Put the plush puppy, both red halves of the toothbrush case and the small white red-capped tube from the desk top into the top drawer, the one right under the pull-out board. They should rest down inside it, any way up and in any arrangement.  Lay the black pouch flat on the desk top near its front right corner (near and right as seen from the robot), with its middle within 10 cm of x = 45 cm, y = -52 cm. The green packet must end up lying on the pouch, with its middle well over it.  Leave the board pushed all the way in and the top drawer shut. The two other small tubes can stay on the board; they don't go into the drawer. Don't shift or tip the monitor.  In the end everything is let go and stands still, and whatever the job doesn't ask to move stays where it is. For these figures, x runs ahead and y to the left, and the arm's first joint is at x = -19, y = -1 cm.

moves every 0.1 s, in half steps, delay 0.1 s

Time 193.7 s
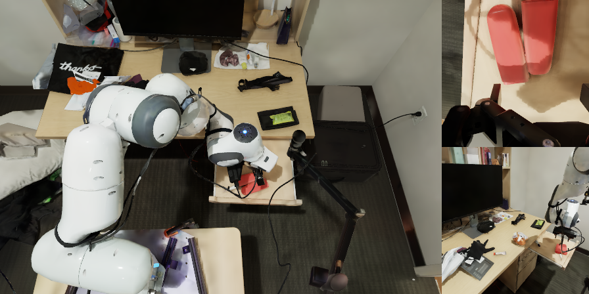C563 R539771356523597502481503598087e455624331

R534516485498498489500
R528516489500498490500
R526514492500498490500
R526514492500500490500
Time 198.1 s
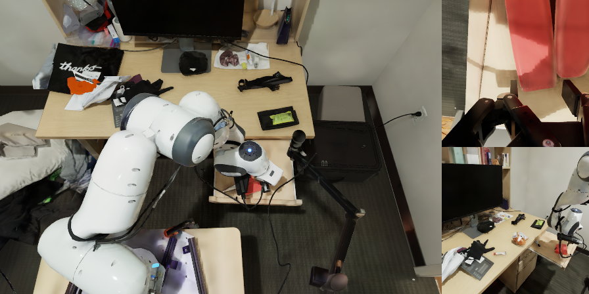C563 R547784352527596506481500598053e471633328

R514520498
R513516500
R510514500
R508512499
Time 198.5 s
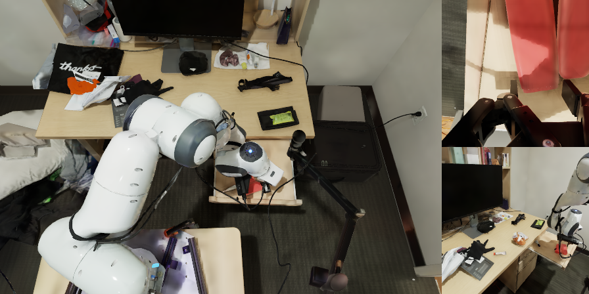C563 R548785352527596506481500598053e472635329

R506510499
R504506498
hold
hold
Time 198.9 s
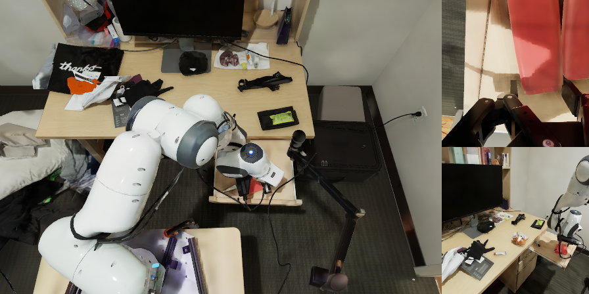C563 R549787352528596505481500598053e473637329

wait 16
R495498496
R494498495
R494498488
R496500482
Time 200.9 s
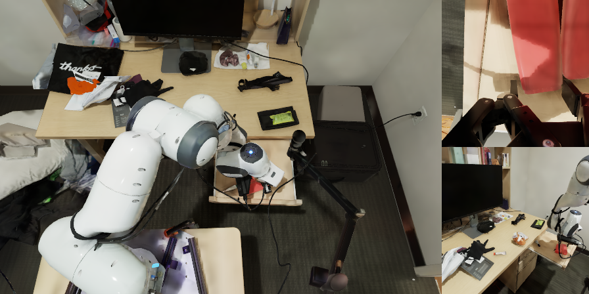C563 R549787352528596505481500598053e473637329

R498500476
R499498474
R499498479
R493498482
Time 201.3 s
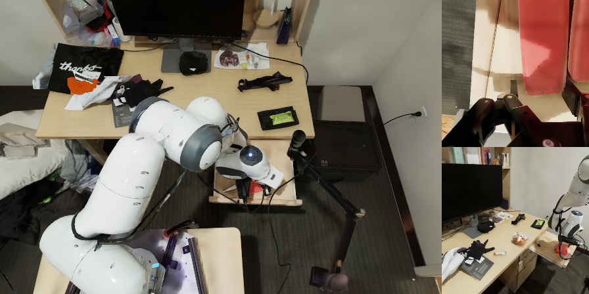C563 R549787349528596505481500598053e476636327

R487498485
R485498486
R488498489
R493498492
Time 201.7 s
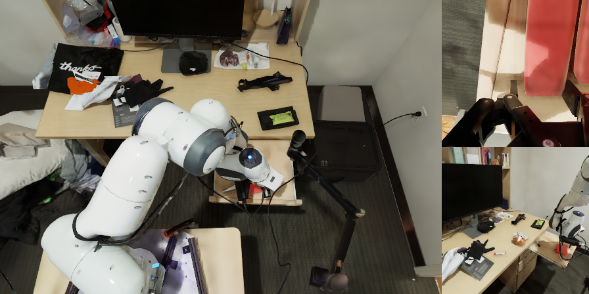C563 R548787348528596505481500598053e477635325

R496498495
R496500495
R495500496
R498500496
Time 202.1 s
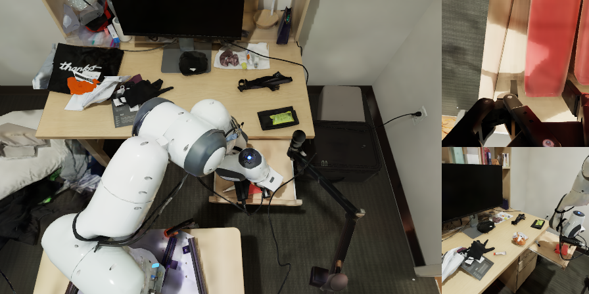C563 R547786347528596505481500598053e478634325

hold
hold
hold
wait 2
R499500502501498498460
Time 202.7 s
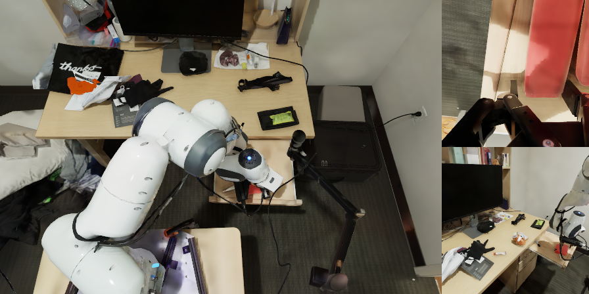C563 R547786347528596505481500598053e478634324

R499500502501498498460
R500502500500500500460e504502498
R501502498500500500460e498502503
R500502500500500500460
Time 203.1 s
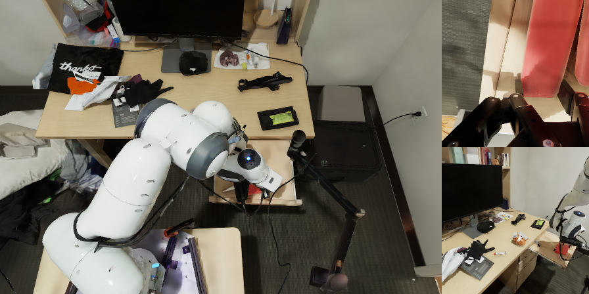C563 R547786347528596506481500598043e479634323

R500502503500500500460
R501502508
R503502510
R501502508
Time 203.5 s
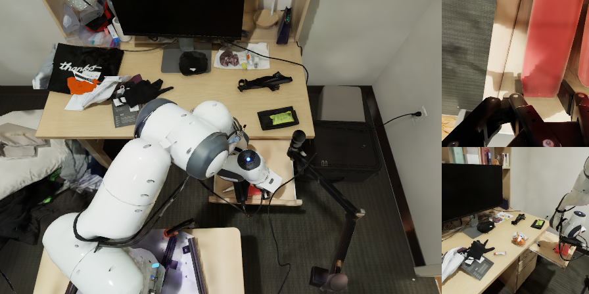C563 R547786346529596506481500598043e479634324

R502504504
R510480503
R520456503
R509440527
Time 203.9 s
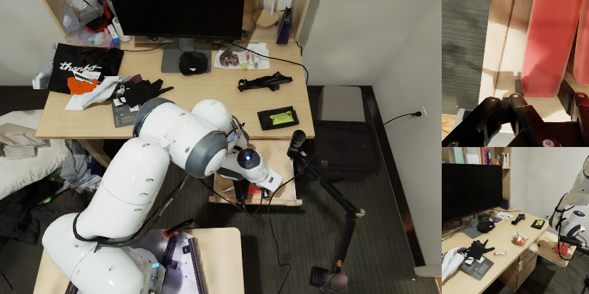C563 R548785347529596506480500598043e477634325

R493430552
R470438573499500502490
R455450579
R451460571e411484531
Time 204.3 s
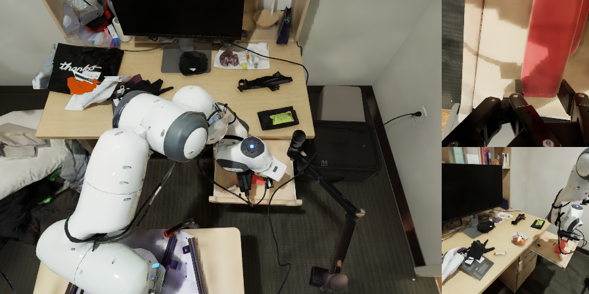C563 R548775359529595508478498598043e464630330

R464474541e442488516
R472478537
R478478539
R478476551498502503490
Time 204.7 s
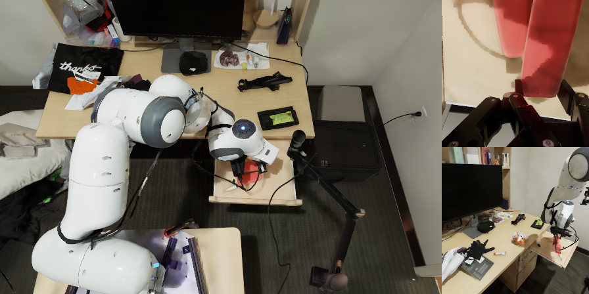C563 R543771369529595507478499597043e454629334

R483480545
R483484555
R487486560
R488484572494502501490
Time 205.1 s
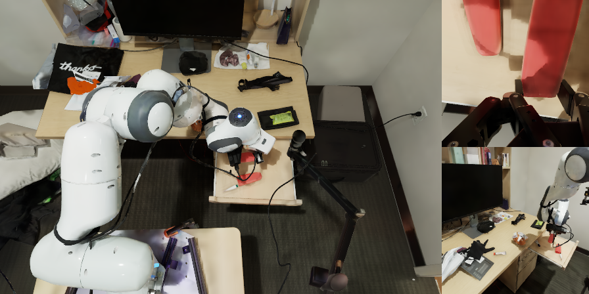C563 R539767379528596509477498597043e448629336

R495492556
R498496559494502498490
R498500562494502498490
R499498570494502498490
